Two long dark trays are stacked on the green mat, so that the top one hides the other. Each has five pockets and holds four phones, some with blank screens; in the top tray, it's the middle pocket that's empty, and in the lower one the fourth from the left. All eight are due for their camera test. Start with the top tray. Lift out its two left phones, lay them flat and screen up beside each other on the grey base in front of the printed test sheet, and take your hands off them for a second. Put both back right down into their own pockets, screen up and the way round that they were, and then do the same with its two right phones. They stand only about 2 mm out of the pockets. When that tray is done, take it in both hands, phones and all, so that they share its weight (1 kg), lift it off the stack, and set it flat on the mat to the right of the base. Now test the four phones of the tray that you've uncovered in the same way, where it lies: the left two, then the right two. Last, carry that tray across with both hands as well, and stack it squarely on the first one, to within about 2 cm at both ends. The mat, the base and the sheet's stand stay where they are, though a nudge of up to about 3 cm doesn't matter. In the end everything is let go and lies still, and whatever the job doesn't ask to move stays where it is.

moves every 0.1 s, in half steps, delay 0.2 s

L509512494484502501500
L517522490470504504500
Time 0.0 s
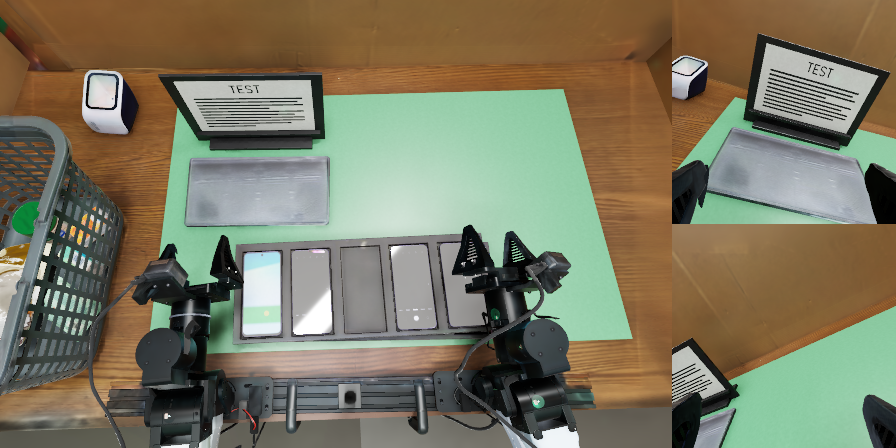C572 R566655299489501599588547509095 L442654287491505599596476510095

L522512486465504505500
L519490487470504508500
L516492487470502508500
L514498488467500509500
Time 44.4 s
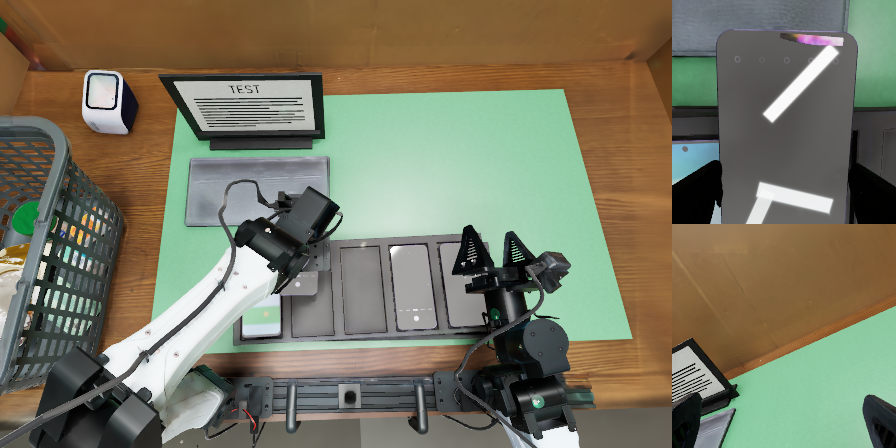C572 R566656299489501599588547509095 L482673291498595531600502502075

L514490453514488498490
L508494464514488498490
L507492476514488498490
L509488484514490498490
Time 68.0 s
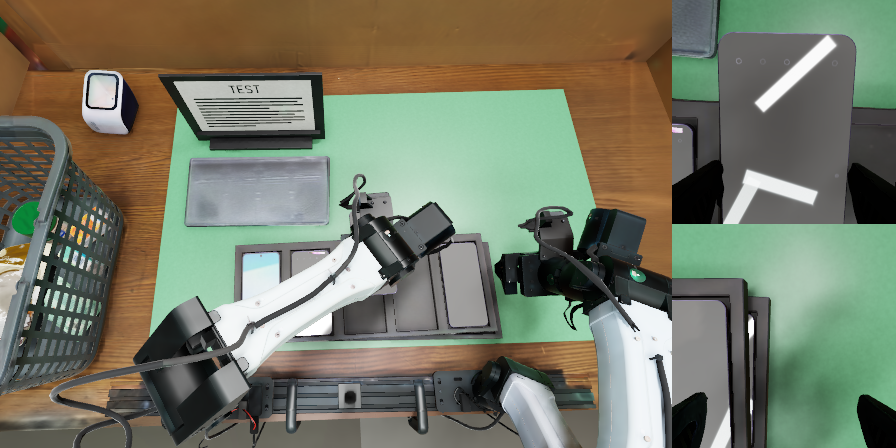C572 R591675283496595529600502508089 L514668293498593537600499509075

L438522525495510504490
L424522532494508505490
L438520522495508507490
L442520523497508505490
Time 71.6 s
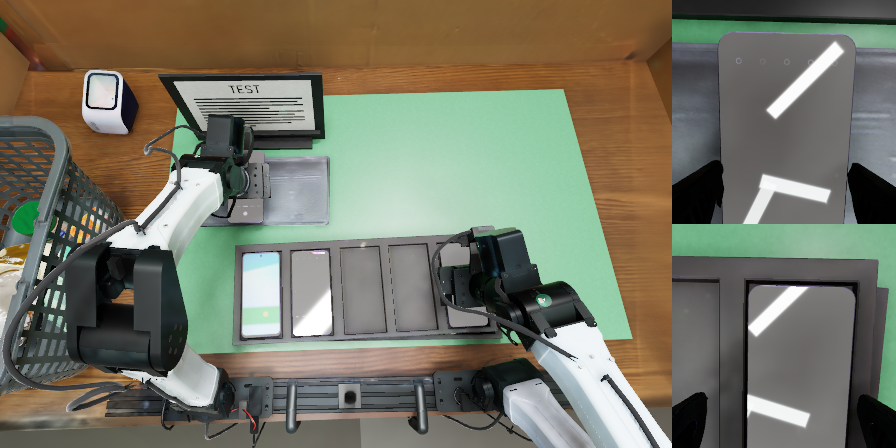C572 R566684280493595531599504511089 L451682331495591540600503505075

R511518491496504495500 L512548484489502495490
R511518491496504495500 L510548483488502496520
R511518491496504495500 L511548481488502496520
R509514491498504496500 L511548481488502496513
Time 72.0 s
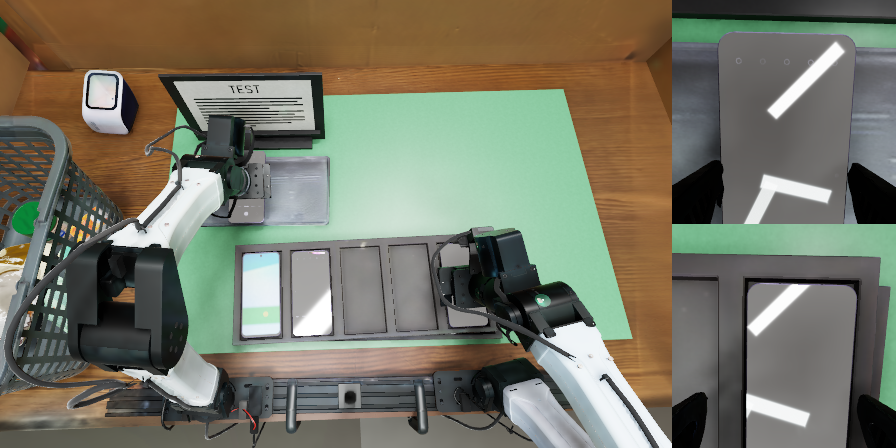C572 R566685280493595531599504511089 L451682331496591540600503504078

R505508496 L509548480488502496500
R503504500 L506548477487502498500
L504536481490502497500
L503518492
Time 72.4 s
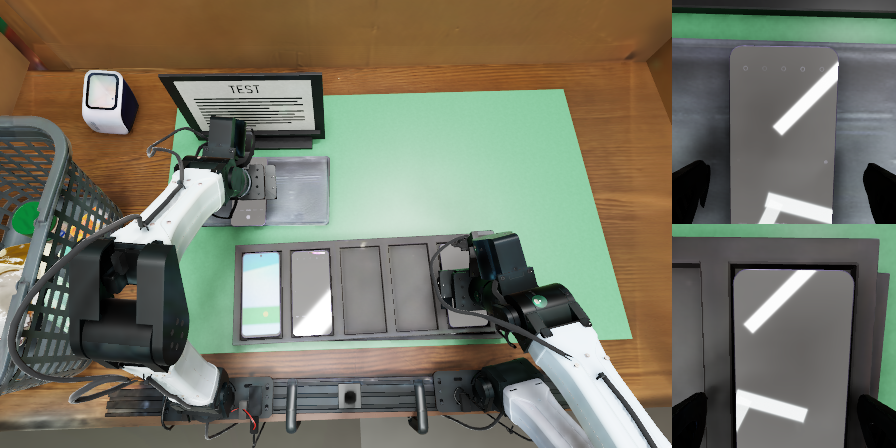C572 R567686279495595530600502509089 L452685331497592539600502504093

L503504500
hold
hold
hold
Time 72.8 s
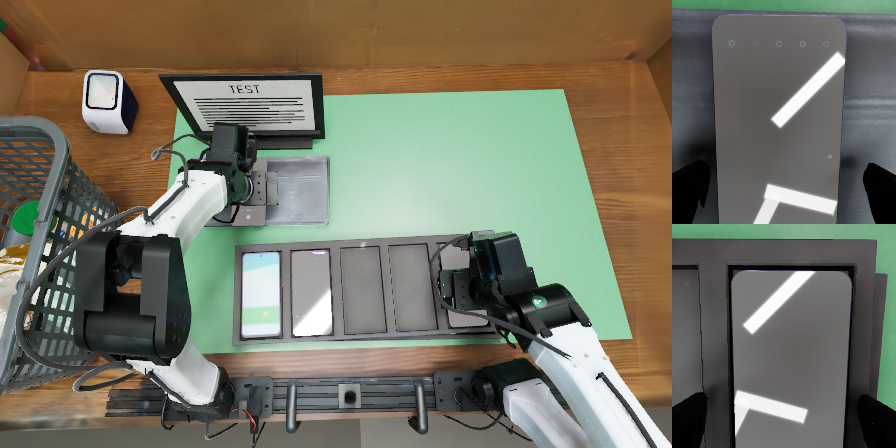C572 R567687279495595530600502509089 L452688329498593536600501503093

R506500499
R512500496
R510500497
R507498497
R503498500
R503498500
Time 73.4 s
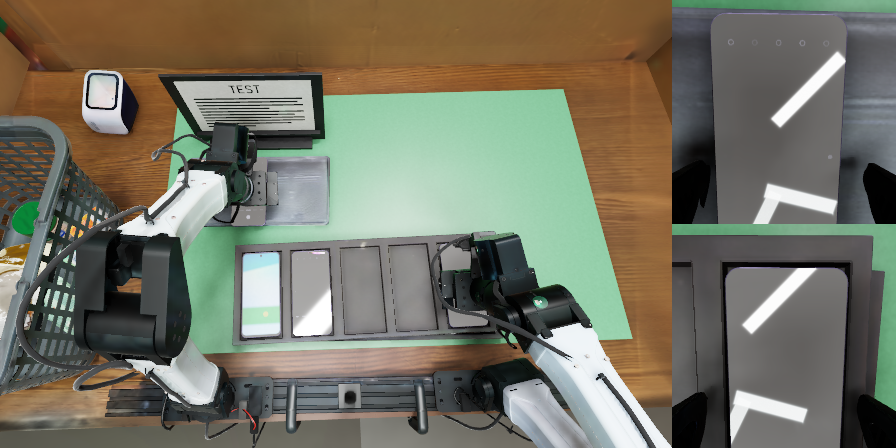C572 R568687279496595530600502508089 L452688329498593536600501503093

R503498500
R503498500
hold
hold
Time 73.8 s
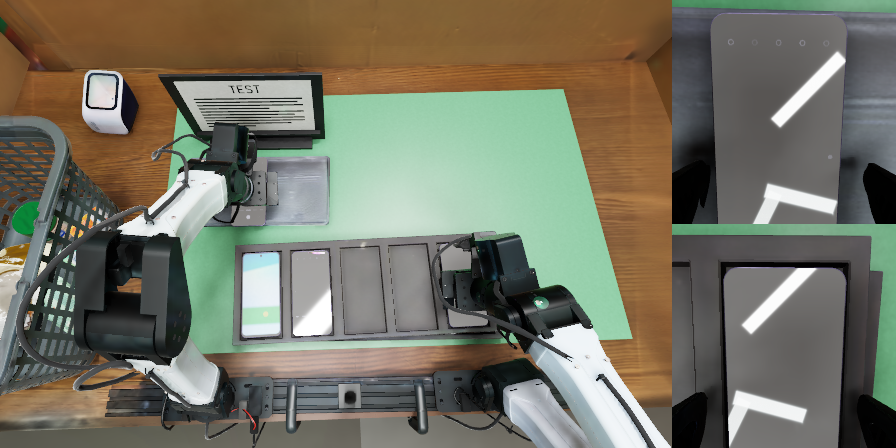C572 R568687279496595530600501508089 L452688329498593536600501503093

hold
hold
hold
R501512496497502500500 L499484504503500500500
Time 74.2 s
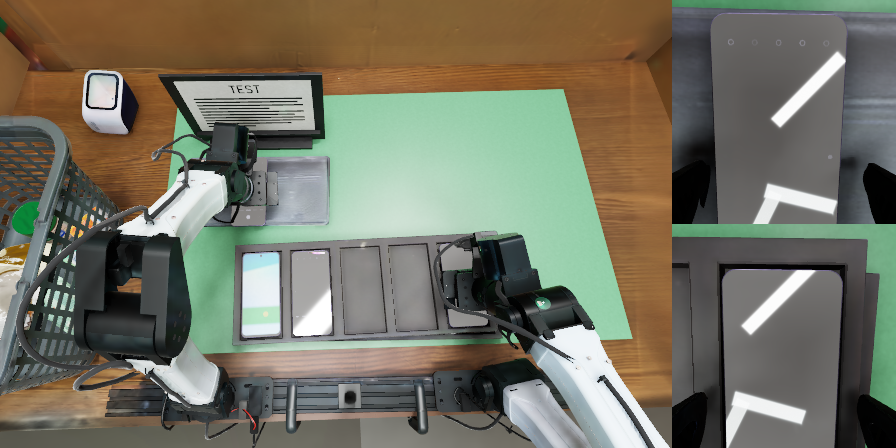C572 R569687279496595531600501509089 L452688329498593536600501503093

R503526492 L499468512506500499500
R502526494 L500450510504500501500
R501518498 L501428508503500500500
R499510502 L501414516507500500500
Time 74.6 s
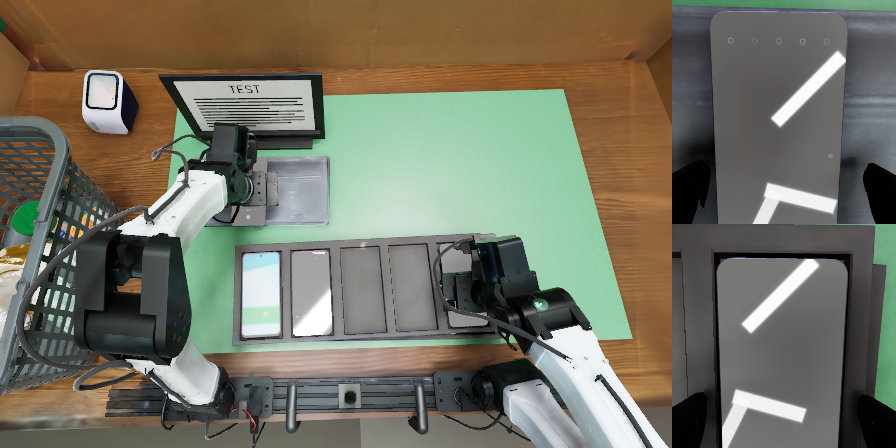C572 R569689278496595530600502509089 L452688328498594534600501503093

R499510502 L502406518513500499500
R499510502 L472422519514498500500
R499510502 L441440517513498499500
R499510502 L429456514510500500500
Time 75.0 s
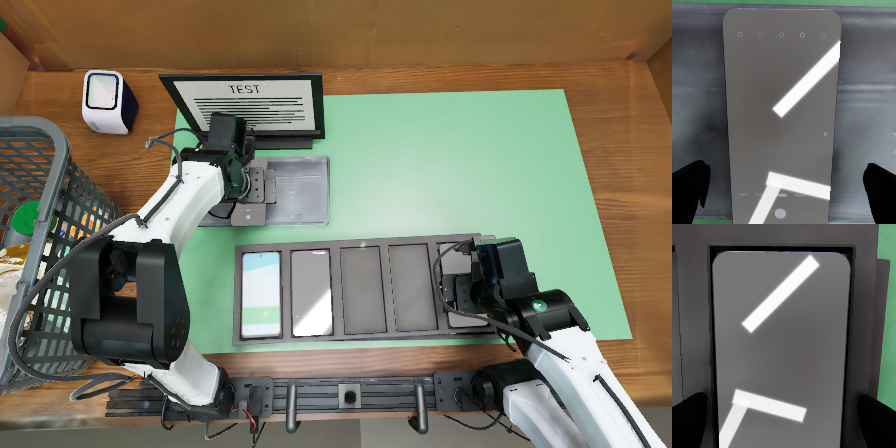C572 R569689277496595530600502509089 L452682327497595531600502503093

R499510502 L417460510510500500500
R500510500 L420462509510504500500
R499510502 L425462508510506500500
R499510502498500499475 L453462511510506500500
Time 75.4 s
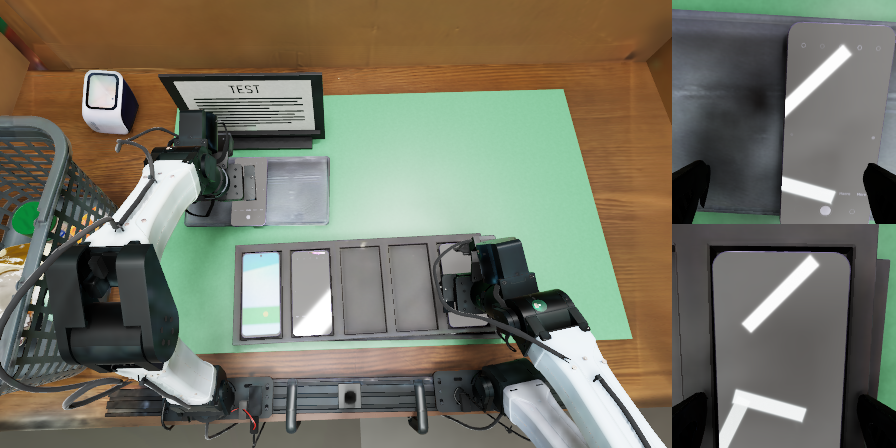C572 R569689277496595530600502509089 L441681327497595531600501507093

R499510502498500499475 L481462513510508500500
R501508498498500499488 L497462515510506500500
R501506498498500499489 L498462513510504500500
R501504498498500499489 L495462514509502501500
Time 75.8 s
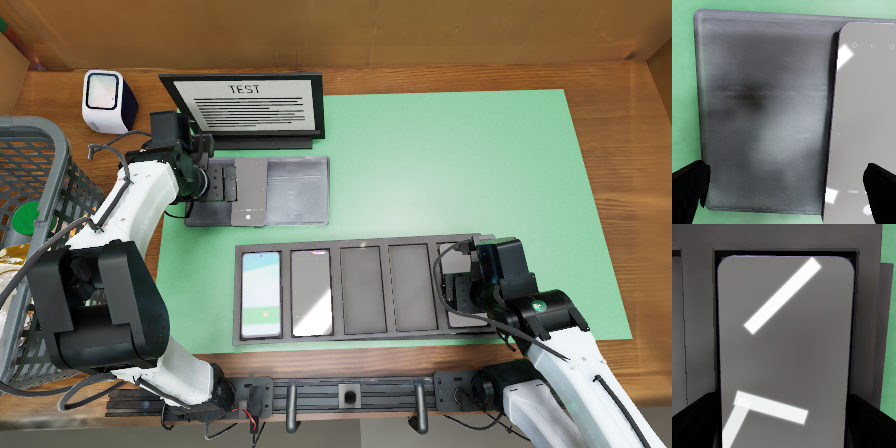C572 R568690278495595530600503509075 L433681327497595531600501506093

R501502498 L495462514509502501500
R499488509503502500490 L495466514509502501500
R498476516506502502490 L497474508507500500500
R497466522509500501490 L498486503
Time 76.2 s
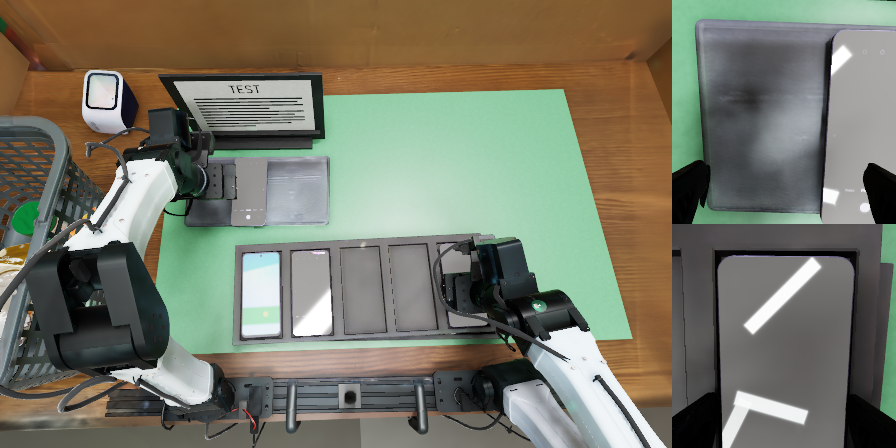C572 R568690278495595530600503509075 L433679328498595533600501504093

R495466524509500501490 L498496499
R497460522507500500490
R497454522507502500490
R497454522509502501490
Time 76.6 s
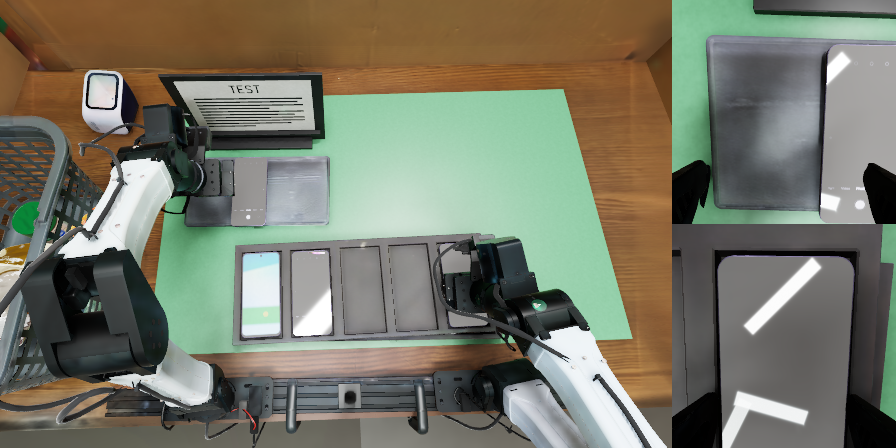C572 R568689278495595530600503509075 L433676329498594535600501504093

R497454522509500501490
R498456516507500500490
R498452513506500502490
R498450513507500500490
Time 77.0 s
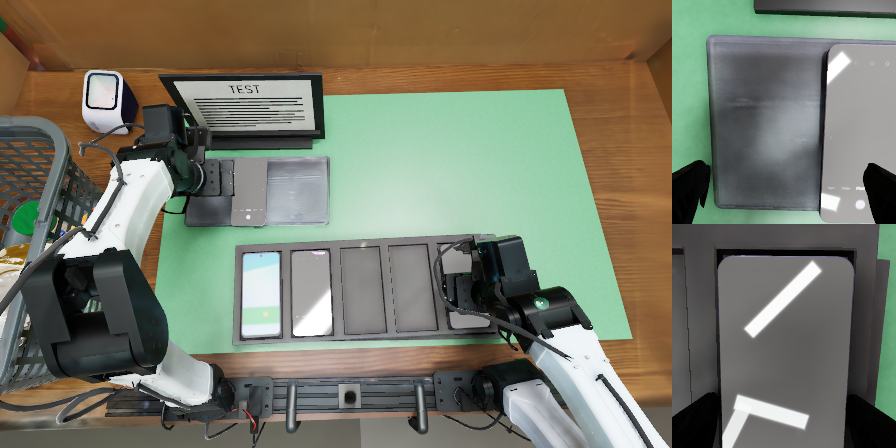C572 R569688277495596528600502509075 L433676329498594535600501504093

R497448522510500503490
R496452527513500502490
R496456527513500502490
R497460525513500502490
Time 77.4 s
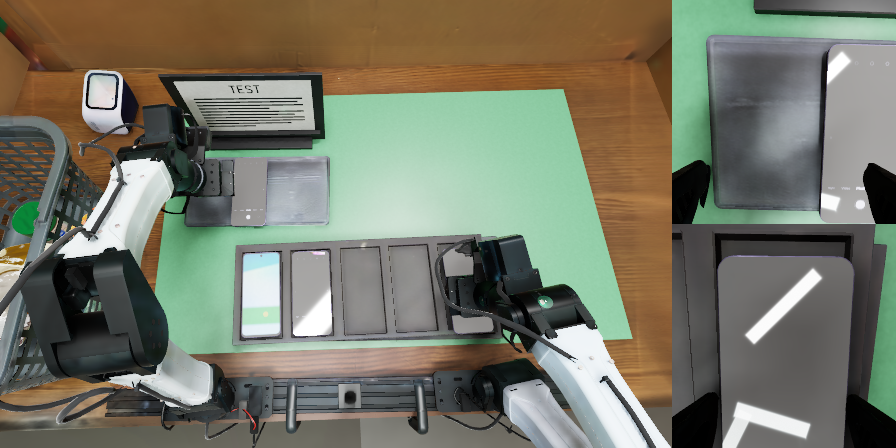C572 R569686275496597524600502509075 L433676329498594535600501504093

R496460527513500502490
R496460527513500502490
R497466522512500504490
R499480512507500500490
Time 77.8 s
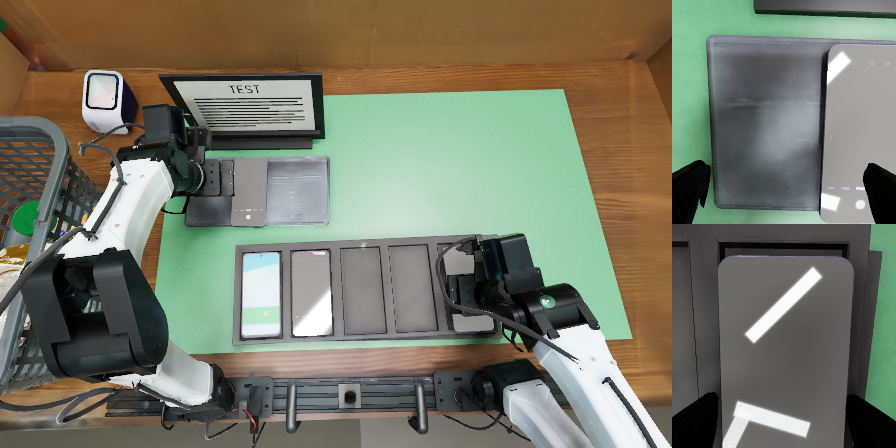C572 R569684276496597526600502509075 L433676329498594535600501504093

R499492504
hold
hold
hold
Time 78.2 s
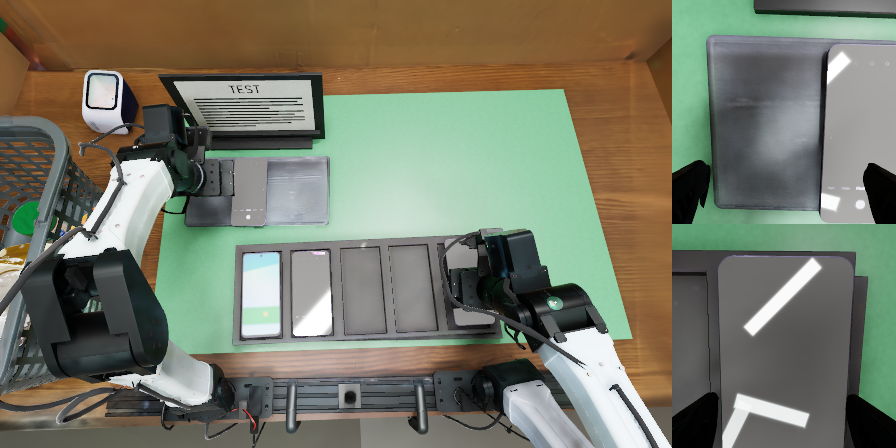C572 R569681278495595530600502509075 L433676329498594535600501504093

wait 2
R478490514
R453480528
R439472538
R437482541502510501490
R436494543502514501490
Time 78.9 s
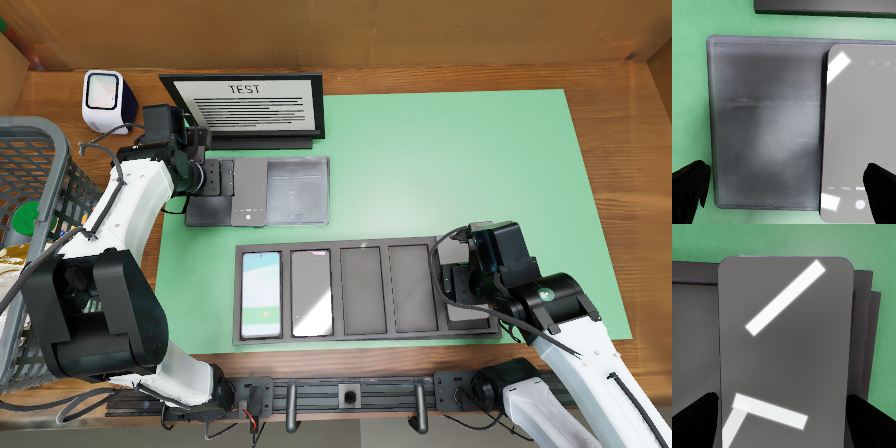C572 R563679281494595529599502513075 L433676329498594535600501504093

R433502546500514500490
R454502534500514500490
R455500536503512500490
R448500539503510500490
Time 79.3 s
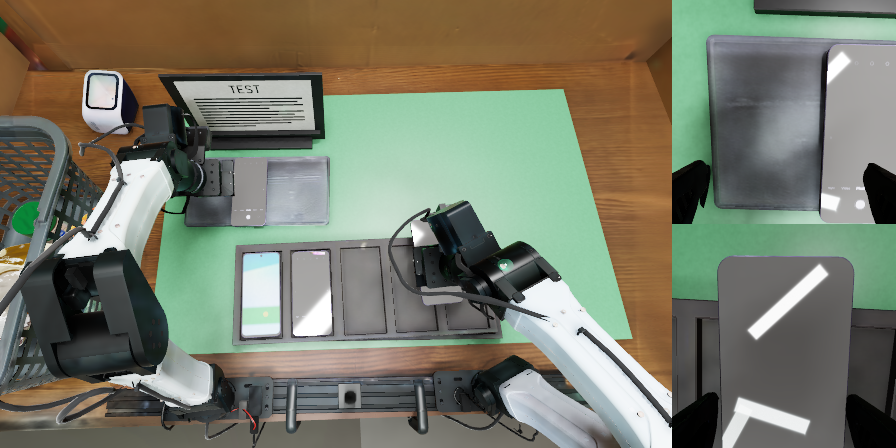C572 R552677288494596528599502512075 L433676329498594535600501504093

R432502547503508500490
R452502533503508500490
R452502533503508500490
R446502538504508498490
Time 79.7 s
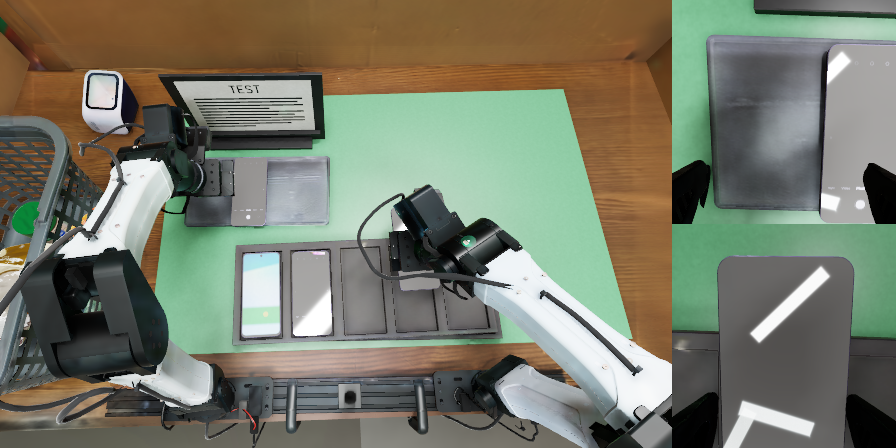C572 R542677294495596528599503511075 L433676329498594535600501504093

R430504546504508498490
R451506531501508498490
R451504534503508500490
R446502538503508500490
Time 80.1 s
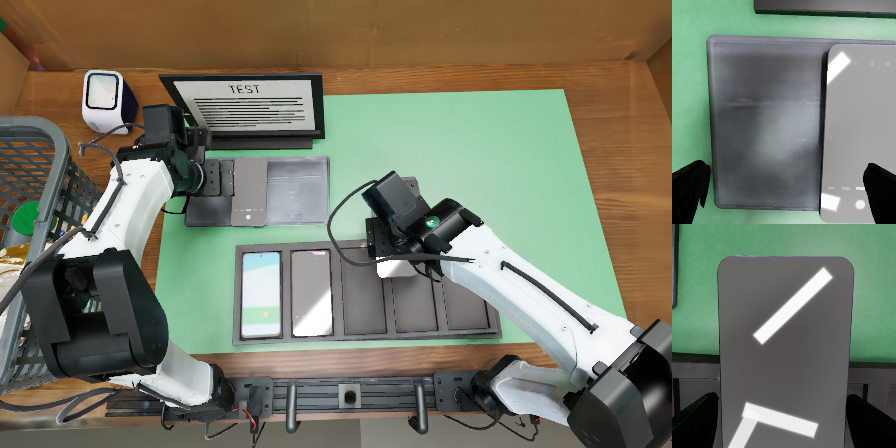C572 R532677300495596528599502510075 L433676329498594535600501504093

R433504543502506497490
R453508528501506496490
R455510529501506496490
R450508533501506496490
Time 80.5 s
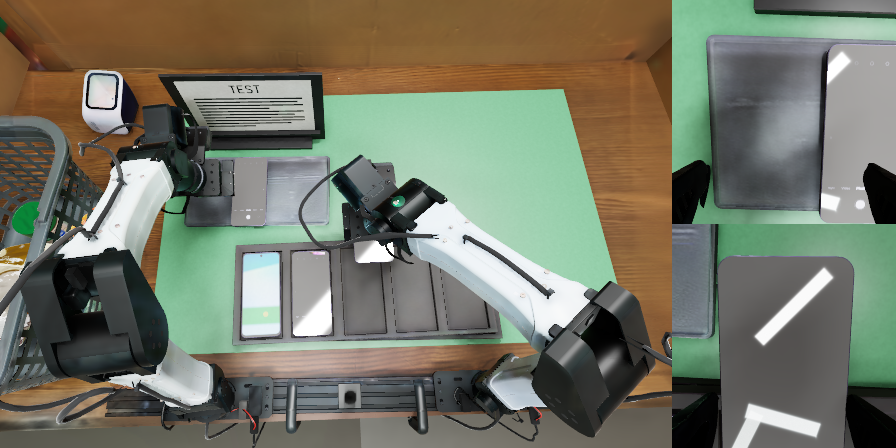C572 R521677306494595529600503509075 L433676329498594535600501504093

R433508543502506497490
R450510529
R453510528
R450508533501506496490
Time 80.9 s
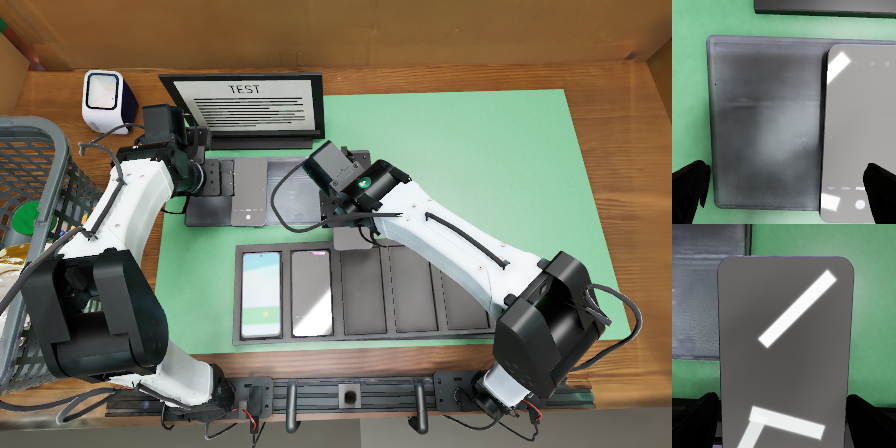C572 R512677313495595529600503508075 L433676329498594535600501504093

R433508543502506497490
R450510529
R450514529
R447512533
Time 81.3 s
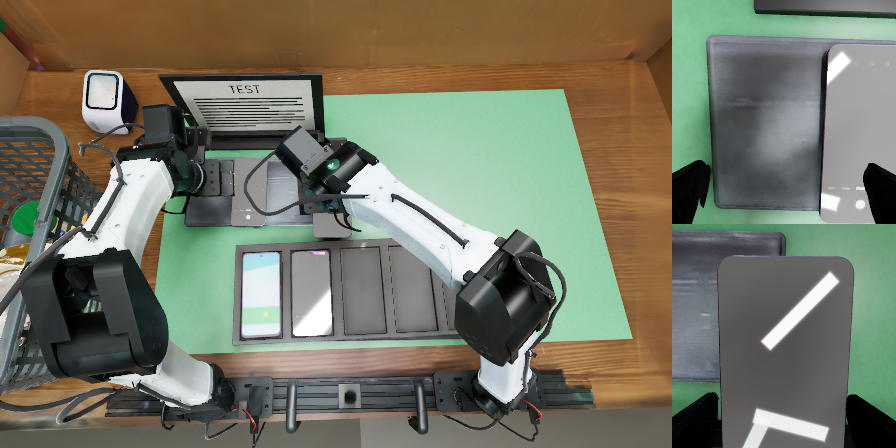C572 R502676318495596529600503507075 L433676329498594535600501504093

R432514545
R450518529
R462544519
R468564514500504497490
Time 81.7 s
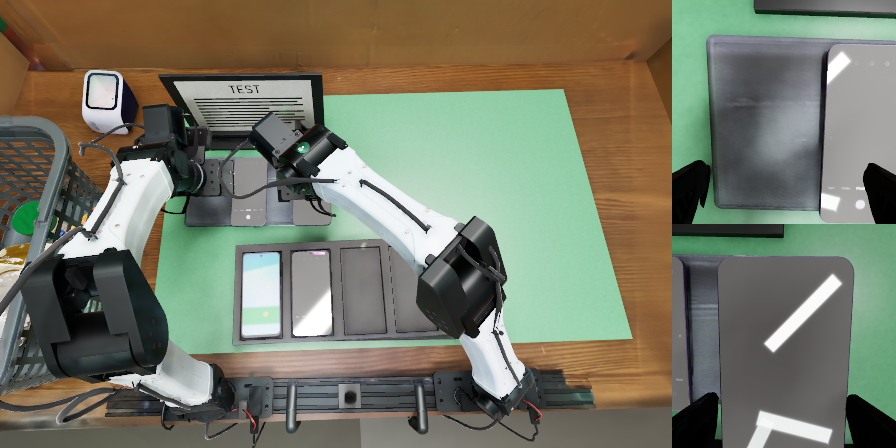C572 R492677325495596529600503507075 L433676329498594535600501504093

R467576516499504494490
R472570512499504494490
R483562503
R493548500
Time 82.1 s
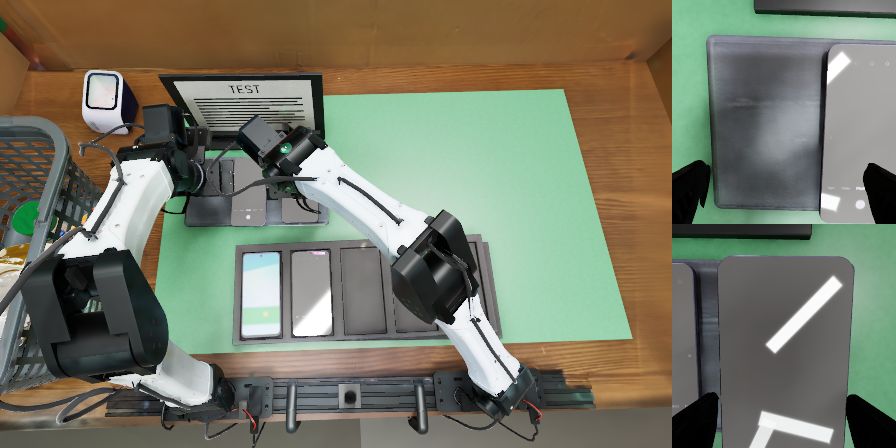C572 R486685328496596528600502506075 L433676329498594535600501504093

R501544496500504497490
R512554486496504492490
R513550485496504492490
R511550488496504492490
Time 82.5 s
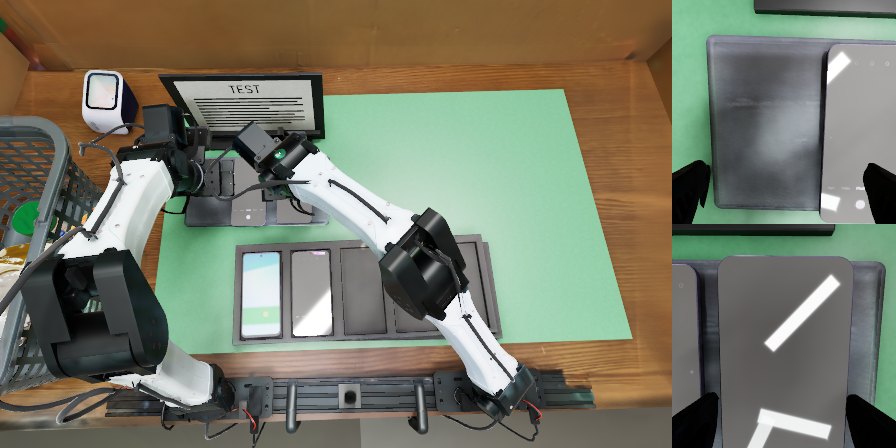C572 R483689329494595530600504506075 L433676329498594535600501504093

R508548489496502492490
R507548490497502493490
R507540493499502492490
R510530493499502492490
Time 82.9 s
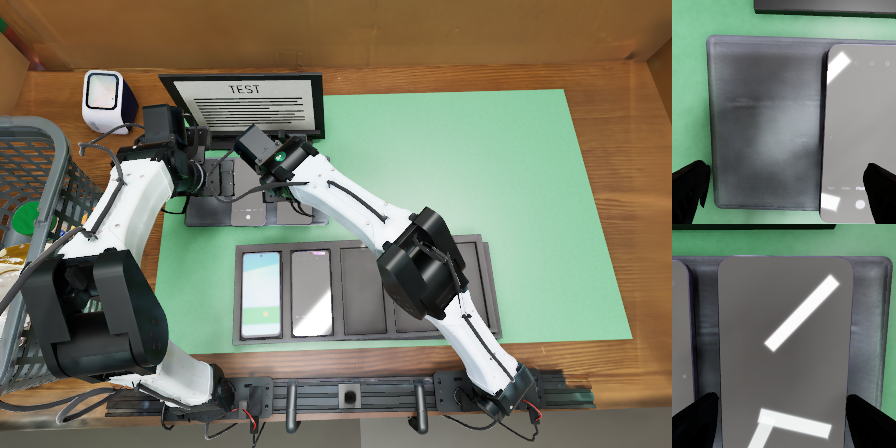C572 R483691329494595530600505505075 L433676329498594535600501504093

R510528493499502492490
R510526493499502492490
R510526493499502492520
R510526493499502492520
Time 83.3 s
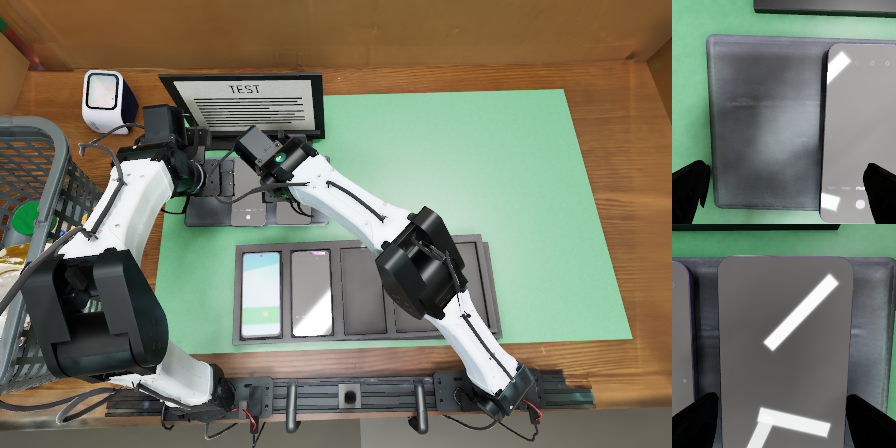C572 R483692330493595530600505505075 L433676329498594535600501504093

R509526491499502492513
R509526491499502492500
R507526490497502493500
R507526490496502495500
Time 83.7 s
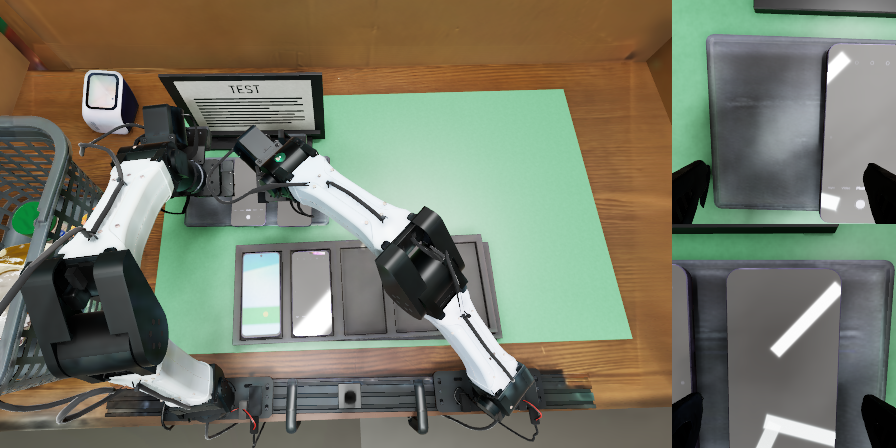C572 R483692330494595531600504505094 L433676329498594535600501504093

R509526491496502495500
R507520493496500495500
R505514496
R502504497
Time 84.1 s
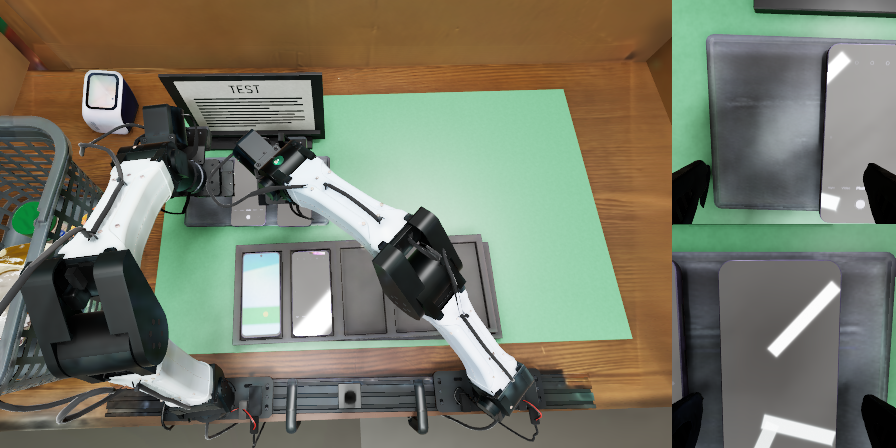C572 R483694329497595531600502504094 L433676329498594535600501504093

hold
hold
hold
R500496500
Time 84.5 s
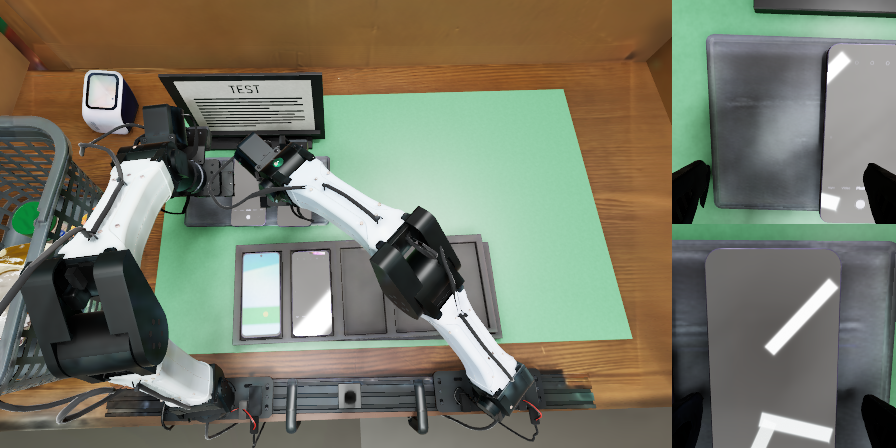C572 R484695329498595530600501504094 L433676329498594535600501504093

hold
R499496502
R499494502
R497494500
R499496502
R495478504502500504500
R490460507505500506500
R494436505502500504500
R495412504500500503500
R487422511505500506500
R485454514506500509500
R493480507
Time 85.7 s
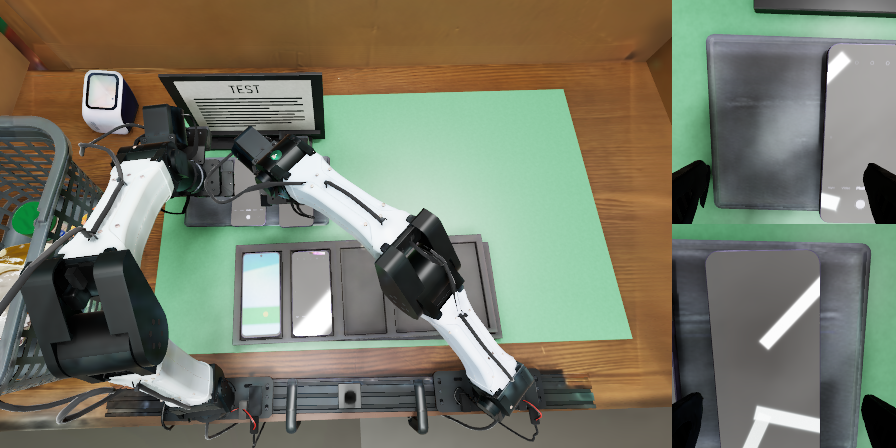C572 R485688327500596528600499504094 L433676329498594535600501504093

R493482507
R493482507
R493482507
R494486505
R495490504
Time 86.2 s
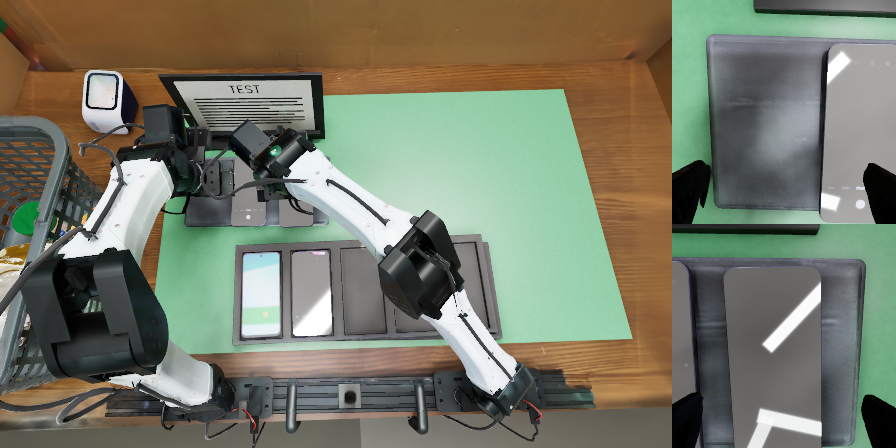C572 R485686328499596529600500504094 L433676329498594535600501504093

R493510507
R491528509
R491542509
R494552505
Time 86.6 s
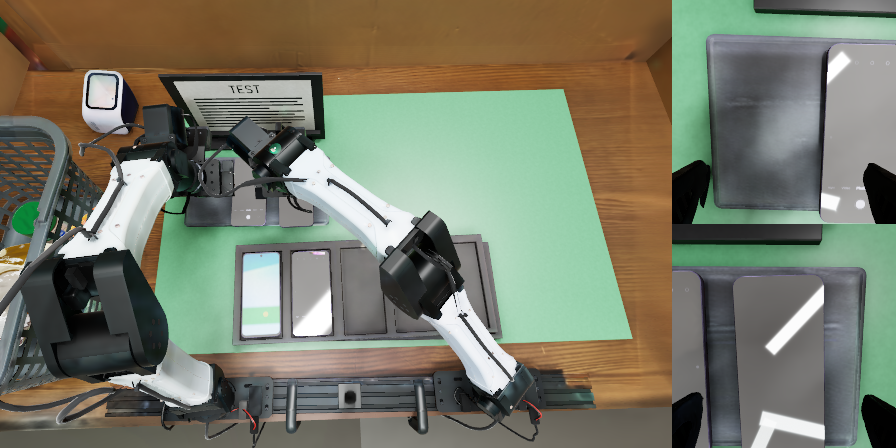C572 R483684329497595531600502504094 L433676328498594535600501504093

R499550502495498497500
R501548498
R504542498
R509548494495500494500
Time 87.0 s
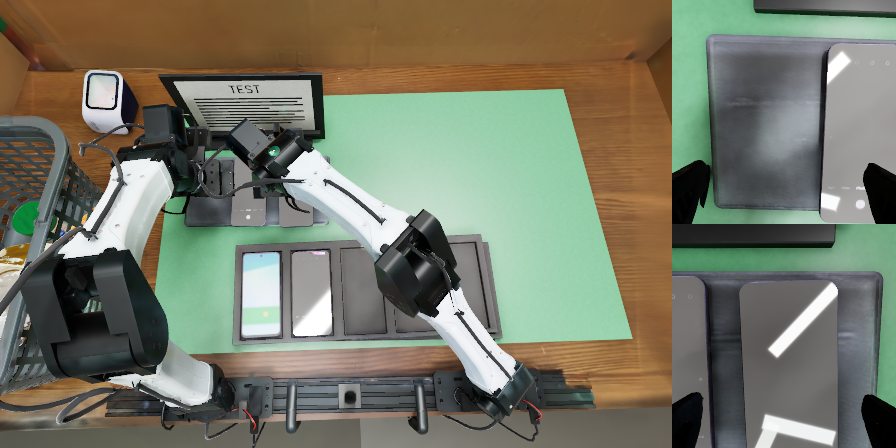C572 R482688331496595532600503505094 L433676328498594535600501504093

R511554491493500493500
R511556491493500493500
R513560489493500493500
R513554489493500493500
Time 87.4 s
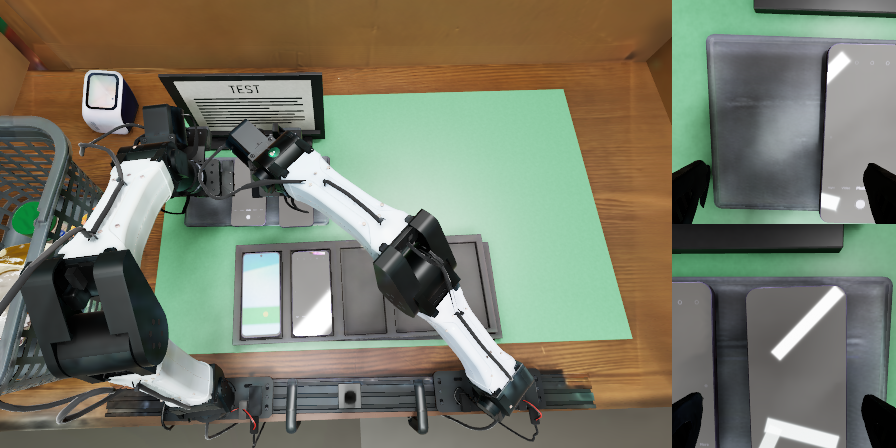C572 R481689332494594533600504505094 L433676328498594535600501504093

R514548488493500493500
R511540491493500493500
R513538489493500493500
R511538491493500493500
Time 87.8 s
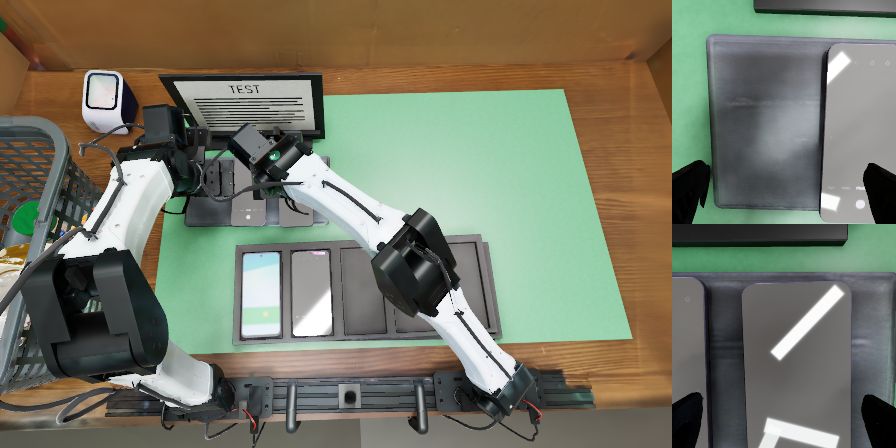C572 R481691332494594533600504505094 L433676328498594535600501504093

R511536491495500494500
R511534491495500494500
R507524493
R503510500
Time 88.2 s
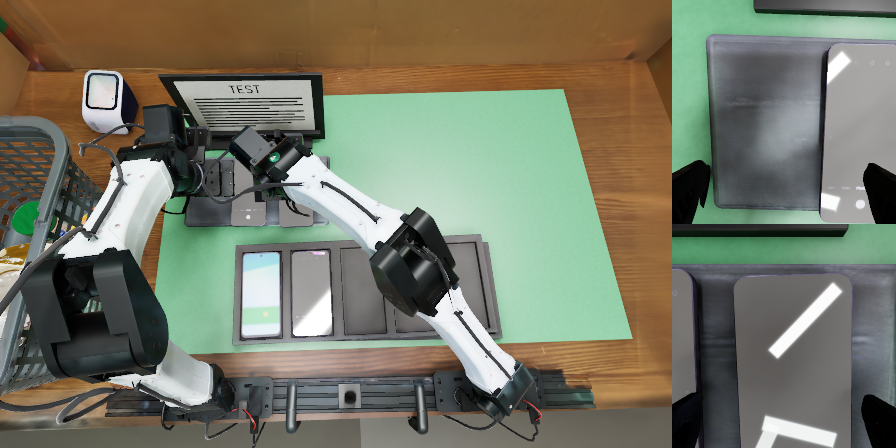C572 R482694331496595531600503505094 L433676328498594535600501504093

hold
hold
hold
R500498500500500500469
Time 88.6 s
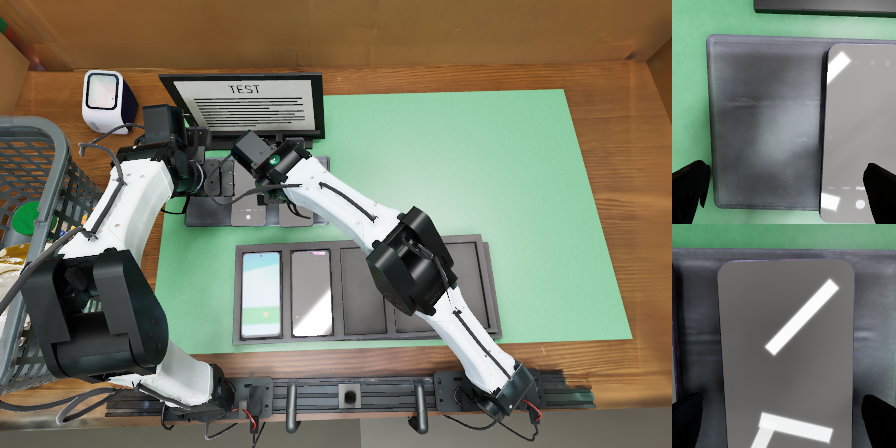C572 R482696330498595530600501505094 L433676328498594535600501504093

R500498500500500500469
R499498502499500502486
R499498502499500502489
R497498500499500502489
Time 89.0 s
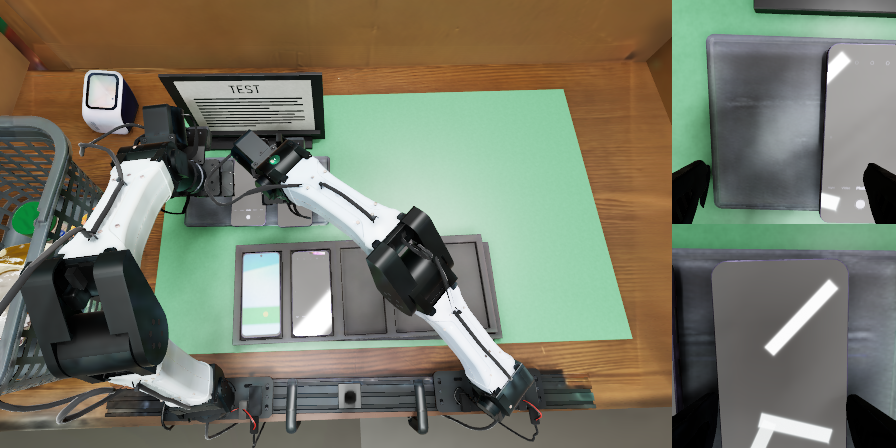C572 R482696330498595530600501505076 L433676328498594535600501504093

R497498498499498502489
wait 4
R500468500
R500438500
R496410502
R490416515510502507490
R508420506513502506490
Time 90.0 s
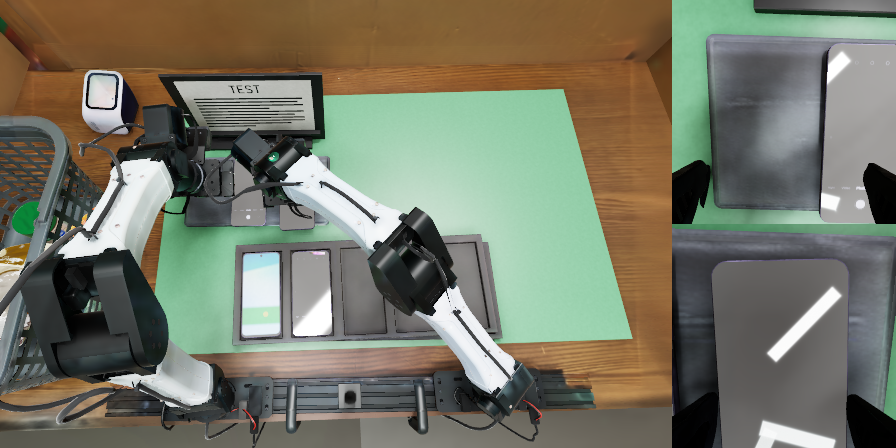C572 R484693327500597525600499506076 L433676328498594535600501504093

R535426488509502504490
R553412477510502503490
R561398477514504508490
R568398480518504513490
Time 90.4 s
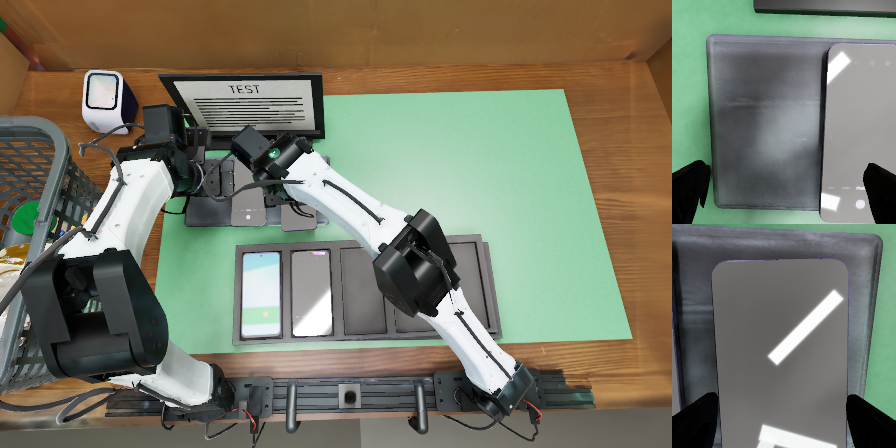C572 R486690325501597523600497507076 L433676328498594535600501504093

R579416475517504510490
R565436485513504506490
R564448482512504504490 L527498504
R568452480513504506490 L553494508
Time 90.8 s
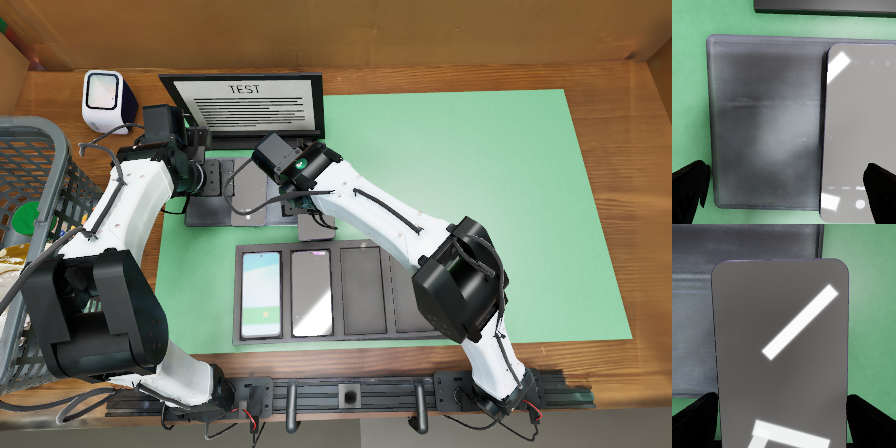C572 R496683318499597525600500507076 L433676328498594535600501504093

R582450470511504505490 L574492513
R562444485513504506490 L562492512
R559446486514504508490 L556500515503498502500
R564454479513504506490 L555508519
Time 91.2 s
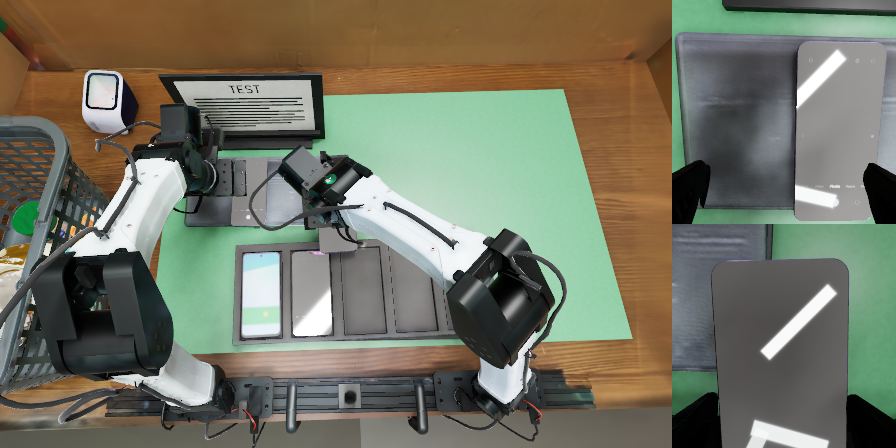C572 R507683312499597524600499507076 L441677329500594534600499503093

R580458466510504503490 L564518521
R560456484514504505490 L550520516
R558456484515504506490 L525538510
R564462479513504506490 L507552507497498505500
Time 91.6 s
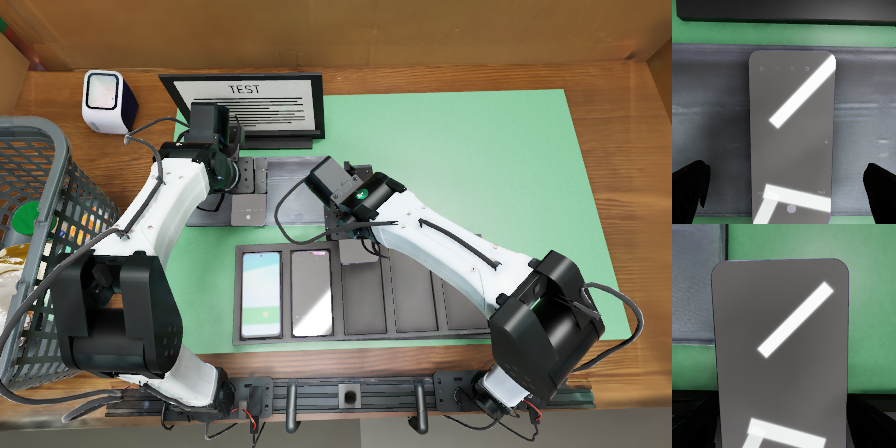C572 R517682306499597525600499507076 L450676330500593537600499502093

R582466467509504504490 L502564501494498505500
R560464481511504505490 L500558493491500506500
R557466482514502505490 L499554494492500504500
R563470476512502504490 L498550499495498504500
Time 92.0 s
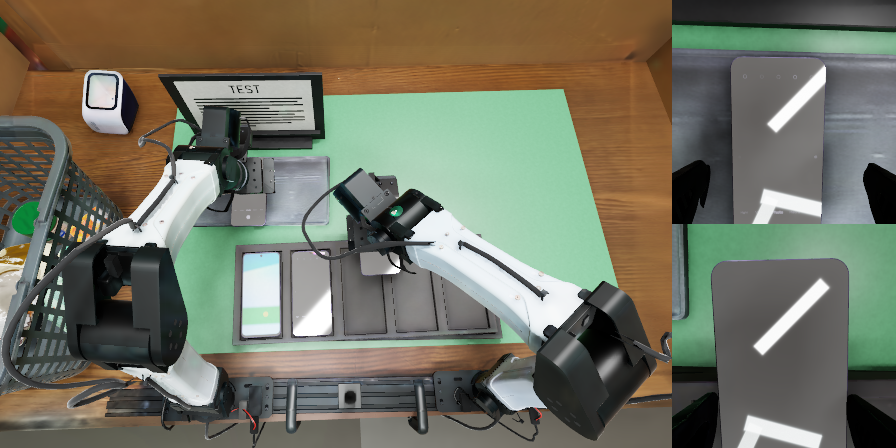C572 R527681300498597526600500507076 L452681332500593538600499503093

R580474466510502503490 L497556498494498505500
R560472481510504503490 L497552493492498504500
R558474477510502503490 L499540492492500504500
R565480470509502501490 L501530496495500504500
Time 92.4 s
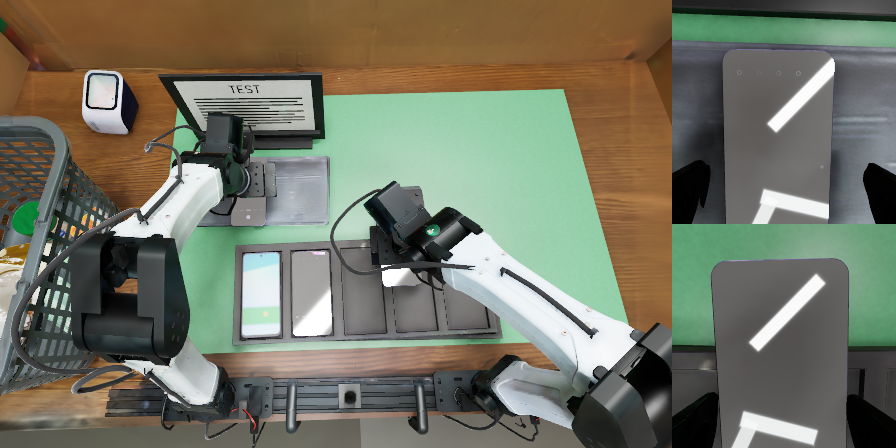C572 R537679295497596527600501507076 L452685332500593538600499503093

R581482462509502501490 L501526498495500504500
R560480474509502501490 L501524496495500504500
R558482473509500501490 L501526496495500504500
R565486467506500502490 L500520497495500504500
